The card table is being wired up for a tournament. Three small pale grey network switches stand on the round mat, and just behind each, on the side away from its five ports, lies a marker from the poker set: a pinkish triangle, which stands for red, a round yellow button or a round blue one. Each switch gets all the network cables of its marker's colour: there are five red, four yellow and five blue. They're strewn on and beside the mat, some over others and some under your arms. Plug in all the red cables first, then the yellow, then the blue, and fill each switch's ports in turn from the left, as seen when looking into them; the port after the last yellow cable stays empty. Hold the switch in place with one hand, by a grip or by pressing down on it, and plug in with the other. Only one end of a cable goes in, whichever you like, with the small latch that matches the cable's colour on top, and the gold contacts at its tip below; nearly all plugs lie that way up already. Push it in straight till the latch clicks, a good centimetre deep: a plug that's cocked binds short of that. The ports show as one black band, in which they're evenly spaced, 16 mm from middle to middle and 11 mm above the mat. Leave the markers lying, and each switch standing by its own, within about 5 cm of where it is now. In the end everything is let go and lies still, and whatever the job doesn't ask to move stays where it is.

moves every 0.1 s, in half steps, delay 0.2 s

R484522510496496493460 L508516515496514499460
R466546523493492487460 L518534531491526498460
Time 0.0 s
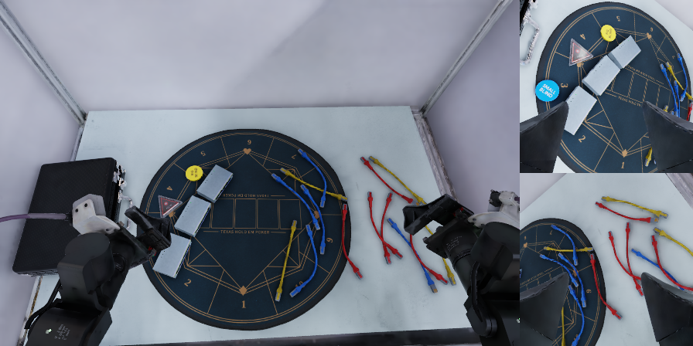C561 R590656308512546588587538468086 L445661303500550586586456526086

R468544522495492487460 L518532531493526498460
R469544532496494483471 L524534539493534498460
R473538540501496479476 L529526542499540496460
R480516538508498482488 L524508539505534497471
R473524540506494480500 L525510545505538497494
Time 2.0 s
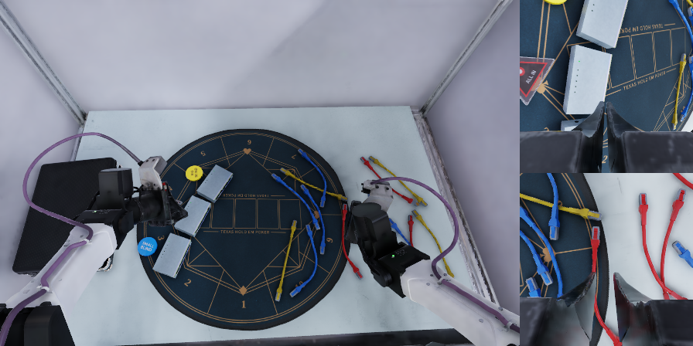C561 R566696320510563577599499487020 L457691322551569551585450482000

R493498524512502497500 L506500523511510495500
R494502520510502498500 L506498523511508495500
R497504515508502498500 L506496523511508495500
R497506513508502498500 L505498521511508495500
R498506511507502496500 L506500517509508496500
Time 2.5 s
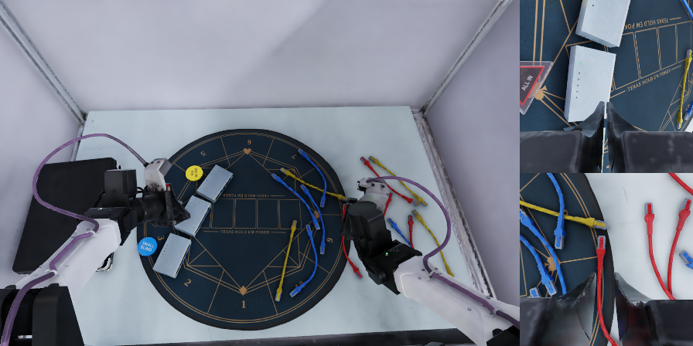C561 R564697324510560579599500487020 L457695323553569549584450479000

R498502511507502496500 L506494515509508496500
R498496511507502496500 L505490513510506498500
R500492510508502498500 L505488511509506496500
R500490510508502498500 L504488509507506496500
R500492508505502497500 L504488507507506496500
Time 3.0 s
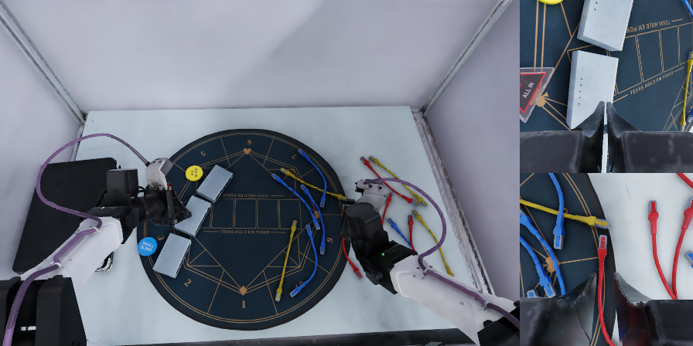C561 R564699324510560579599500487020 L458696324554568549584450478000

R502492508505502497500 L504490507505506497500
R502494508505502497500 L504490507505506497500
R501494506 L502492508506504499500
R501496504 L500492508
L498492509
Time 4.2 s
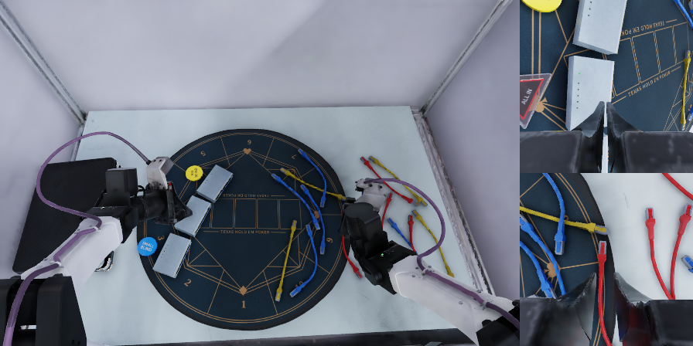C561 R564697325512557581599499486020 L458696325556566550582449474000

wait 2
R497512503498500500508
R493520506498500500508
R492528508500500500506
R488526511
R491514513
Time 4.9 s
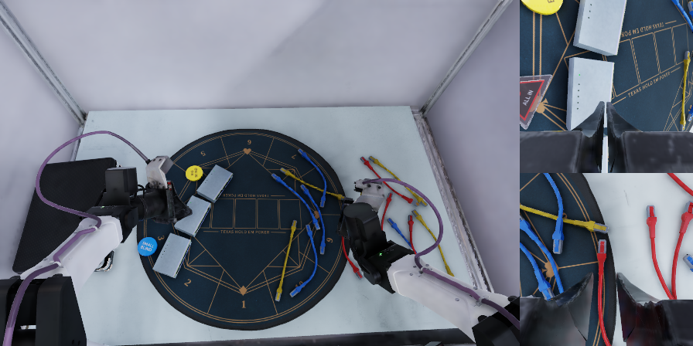C561 R564700325512558580599498486027 L458695325556566550582449474000

R494510510505502503500
R498508507505502503500
R499510506
R501514504
R501516504
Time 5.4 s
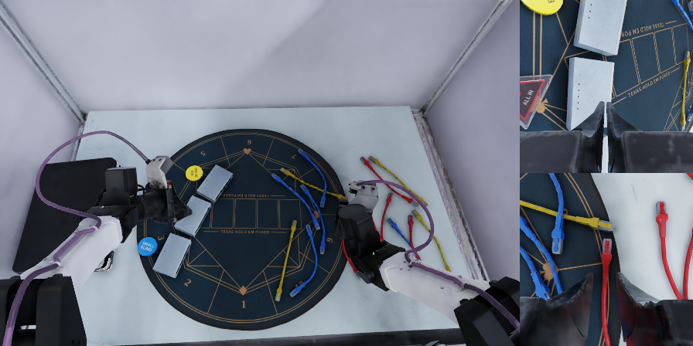C561 R563704326511558580599498487027 L458695325556566550582449474000

R501512504
R499504504
R499500504
hold
hold
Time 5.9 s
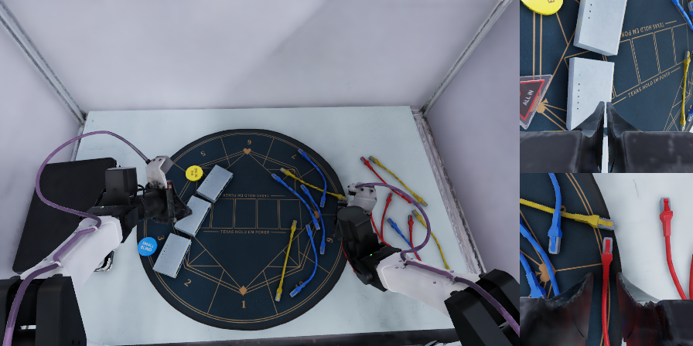C561 R562706326511558581599498487027 L458695325556566550582449474000

R502504501
R502506500
R502504500
R502504500
R501504498
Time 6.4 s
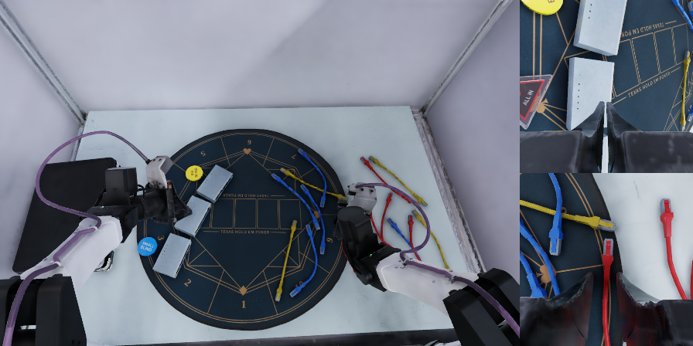C561 R562706327511557581599499487027 L458695325556566550582449474000

R501506498
R501504498
R501506498
R501504498
R501504498
R503504495
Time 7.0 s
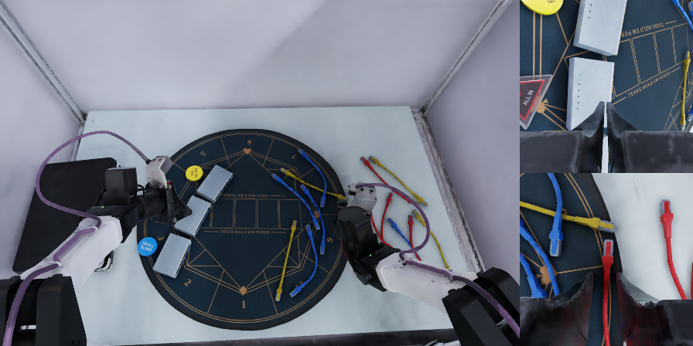C561 R562706327512557582599499486027 L458695325556566550582449474000

R501504496
R501504496
R501504496
R501504498
R501504498
R501504496
R501504496
R501504498
R501504498
R501504498
R501504498
R501504498
R501504498
R501504498
R501504498
R501504498
R501504498498500500472 L496514501
R501504498498500500472 L494528501
R500504498498500500482 L494534501
R497504497498498500495 L496538499
R497504497498498500495 L501546494
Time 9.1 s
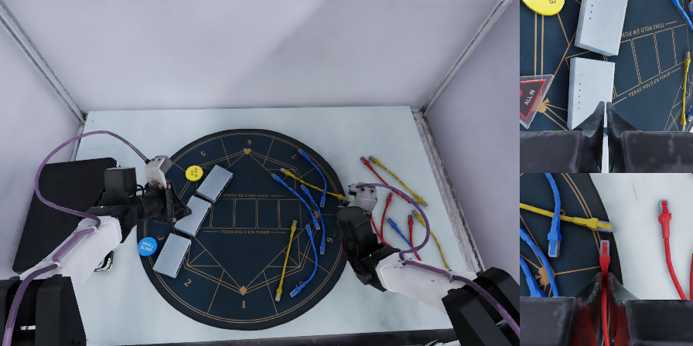C561 R563706327512556582599499486005 L457695326556565551582450474000

R499504496498498500495 L502550491494500499500
R500488498 L502548491494500499500
R500474498 L502546493494500499500
R499444496 L502542493
R498414499 L502542493494500499500
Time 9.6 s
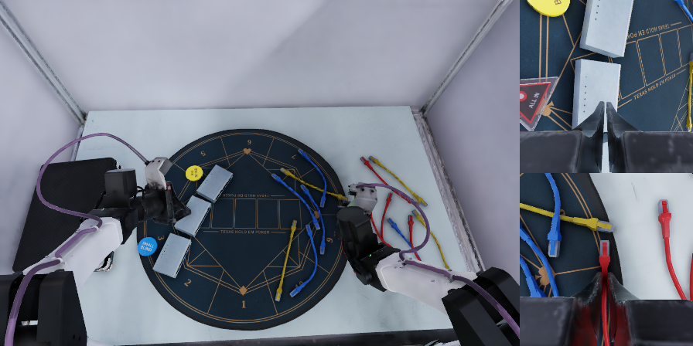C561 R563706327512557581599499486005 L457698326556565552583450473000

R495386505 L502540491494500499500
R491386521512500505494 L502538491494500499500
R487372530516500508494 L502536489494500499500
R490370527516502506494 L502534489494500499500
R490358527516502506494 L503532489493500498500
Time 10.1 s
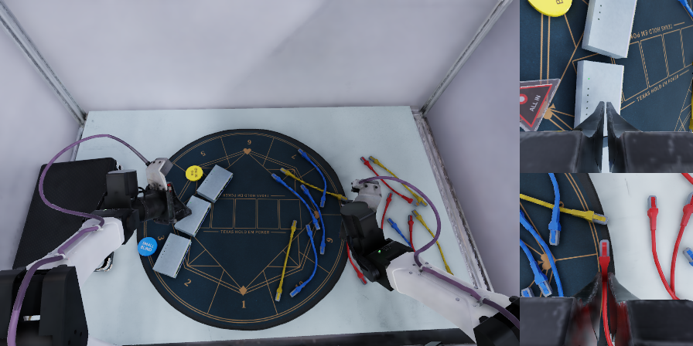C561 R564698323513563577599495488006 L457699327556565552583450473000

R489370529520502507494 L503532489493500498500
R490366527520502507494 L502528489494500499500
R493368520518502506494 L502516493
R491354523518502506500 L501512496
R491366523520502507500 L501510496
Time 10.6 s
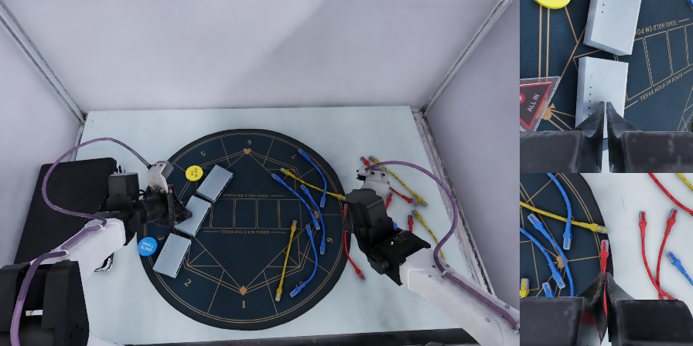C561 R563685324513564575599494488000 L457702326556565551582450474000

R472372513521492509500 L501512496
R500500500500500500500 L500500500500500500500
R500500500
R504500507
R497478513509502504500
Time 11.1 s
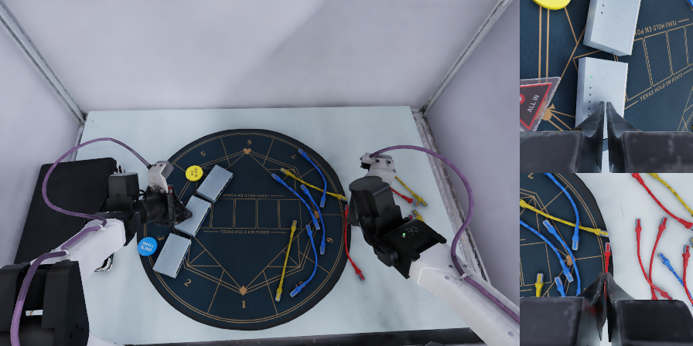C561 R562678323512566574599493489000 L457702326556565551582450474000

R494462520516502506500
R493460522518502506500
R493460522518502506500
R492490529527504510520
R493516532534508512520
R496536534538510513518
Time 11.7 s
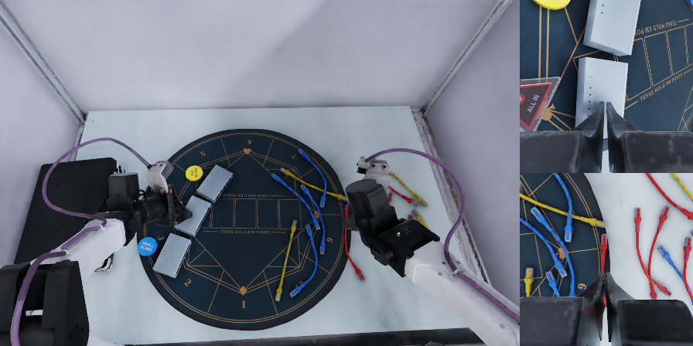C561 R563680322513568572599492489001 L457702326556565551582450474000

R496518534536510512500
R490502546536508512500
R488496546531508511500
R491504539527506508500
R495508530522506505500
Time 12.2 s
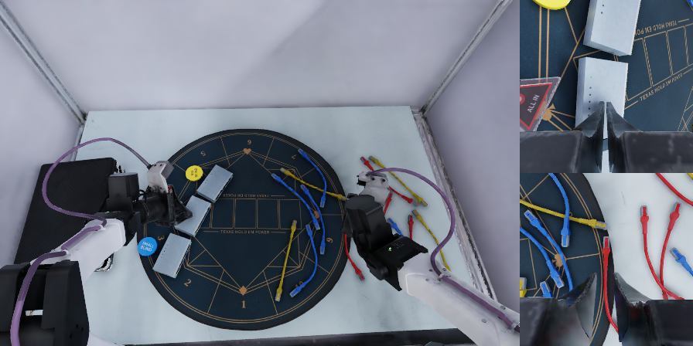C561 R563690324512561579599499486019 L457702326556565551582450474000

R496504528519506504500
R496498526519506504500
R496494526517506504500
R497496521517506504500
R496498519515504503500
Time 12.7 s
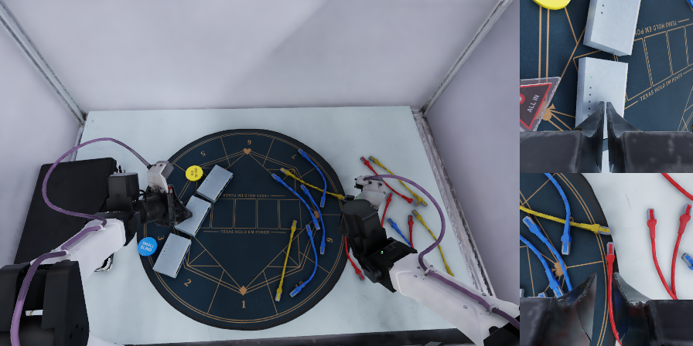C561 R562695325512558581599500485019 L457702326556565551582450474000

R498498517515504503500
R498492517513504501500
R498486517513504501500
R498482517513504501500
R497482515513504501500
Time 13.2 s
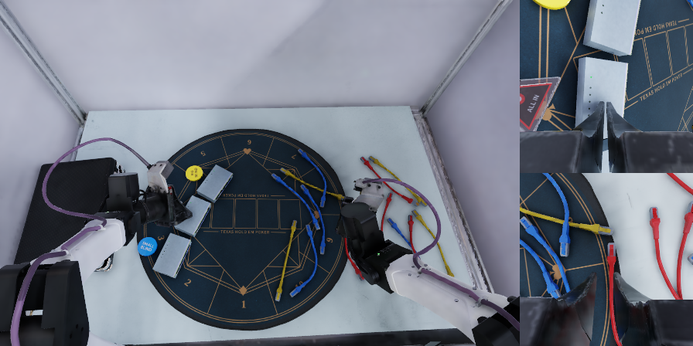C561 R562698326512557582599501484019 L457702326556565551582450473000

R499484515511504502500
R499486513510502500500
R498492507506502501500
R499496502
hold
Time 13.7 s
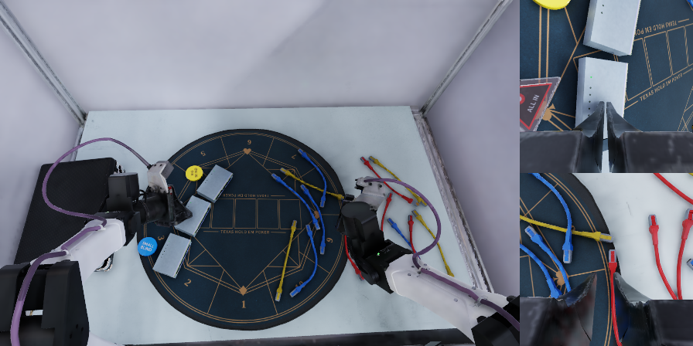C561 R562695328513552584598503483019 L457702326556565551582450473000

hold
hold
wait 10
R505516497496500499508
R509528494491500498508
R510540491489498497506
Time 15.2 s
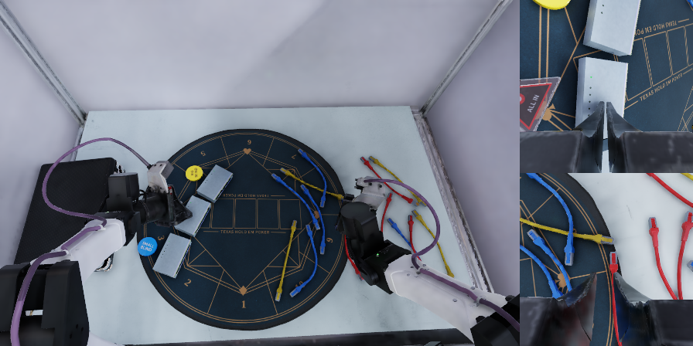C561 R562695328514552585598503482020 L457702326556565551582450473000

R508540492489498497500
R507534494491498498500
R504524501
R501518504
R499516506
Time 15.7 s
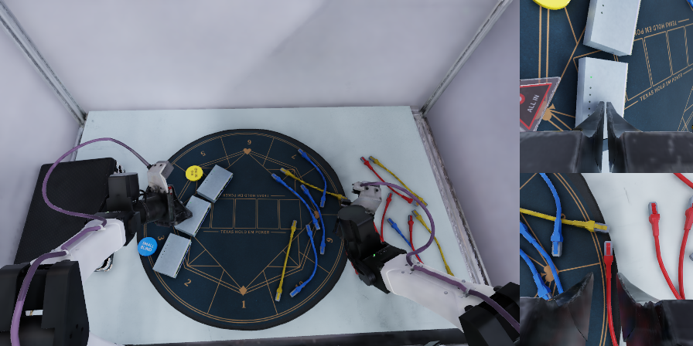C561 R563702325515557581598499483027 L457702326556565551582450473000

R498514509
R497512511
R497508513
R497502513
R498498511
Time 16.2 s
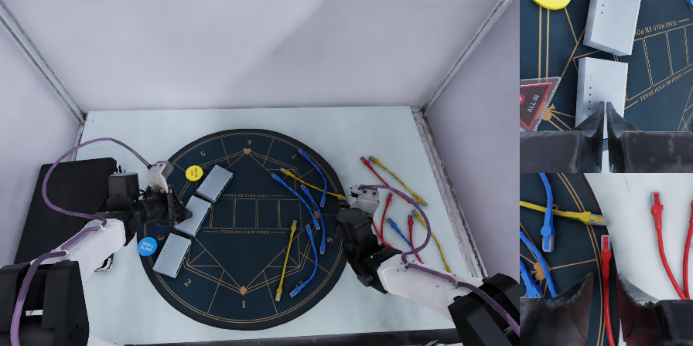C561 R564706325515558580598498483027 L457702326556565551582450473000

R500498508
R499498506
R498498507
R497500505
hold
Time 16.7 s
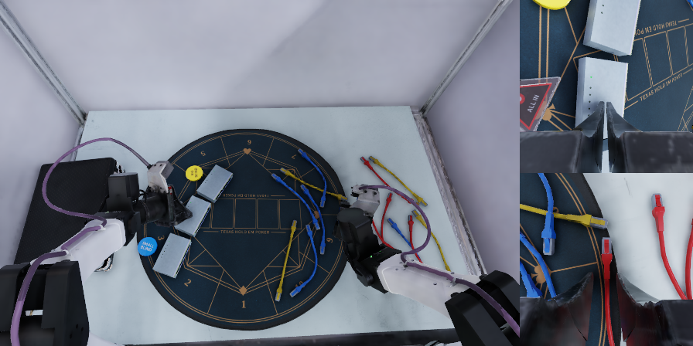C561 R564706326515557581598500482027 L457702326556565551582450473000

hold
hold
hold
hold
R500498500500500498473
R500500500500500498473
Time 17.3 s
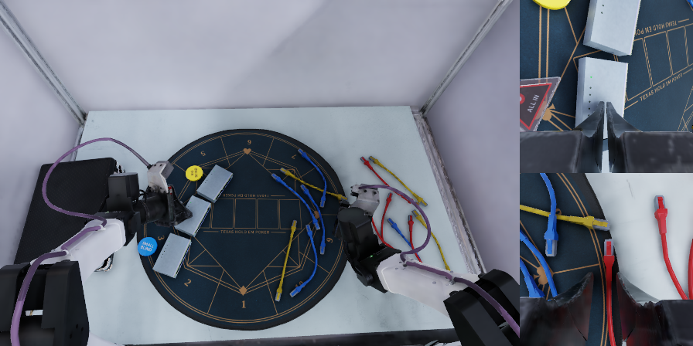C561 R563706326514557581599500483027 L457702326556565551582450473000

R502498500500500498482
R500498500500500500495
R500498500500500500495
R500500500500500500495
hold
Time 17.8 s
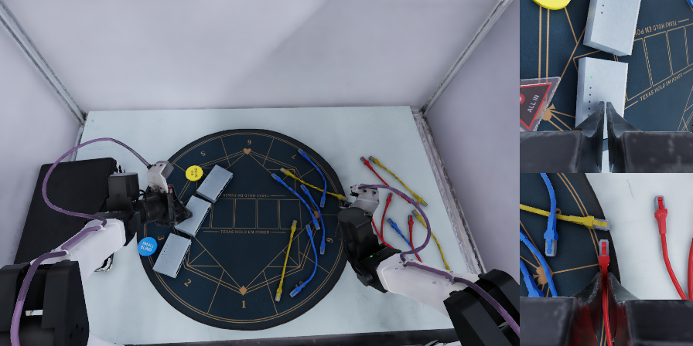C561 R563706326514557581599500483005 L457702326556565551582450473000

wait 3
R500484500
R500468500
R500422500
R499376502
R496332509
R496318509
R498336492
R501356479488500495495
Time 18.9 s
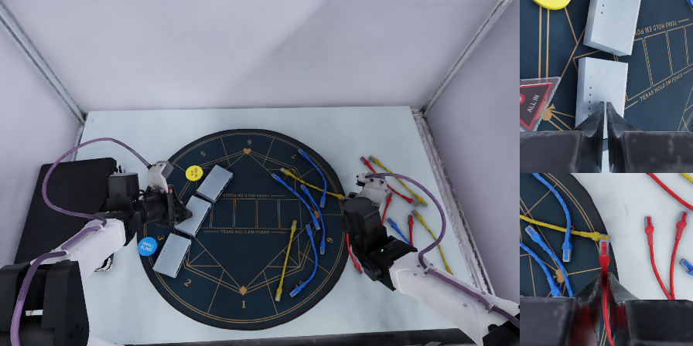C561 R562685329513553584599503483005 L457702326556565551582450473000

R482394467486488493495
R464418461488478493495
R437456453490462494495
R419474454491452496495
R406480459496446499495
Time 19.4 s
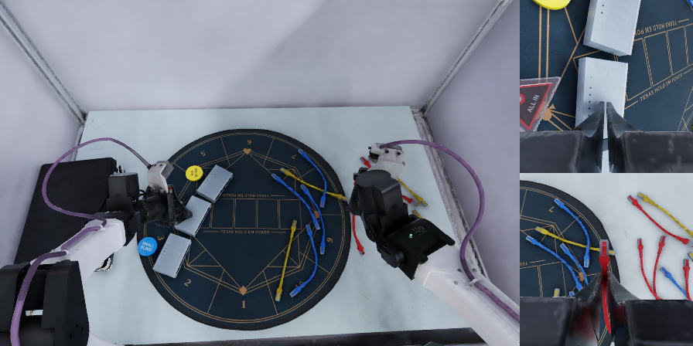C561 R558665327508556583599500490005 L457702326556565551582450474000

R400478462500444500495
R422474474503456503495
R420472476505456505495
R416472477506456507495
R425470481508462506495
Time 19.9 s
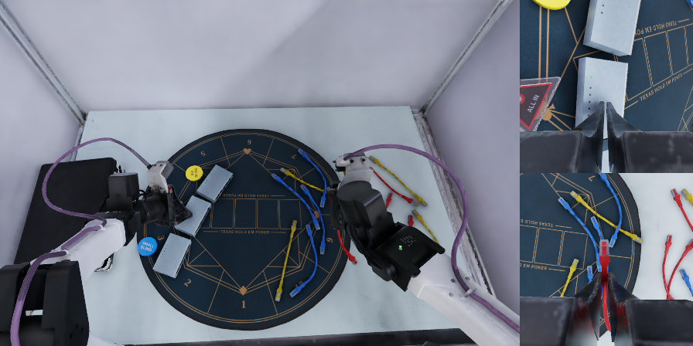C561 R545667321489560579599497516005 L457702326556565551582450473000

R413470480508458508495
R407472481506454509495
R421474486506462509495
R410476485506458509495
R402474485506454509495
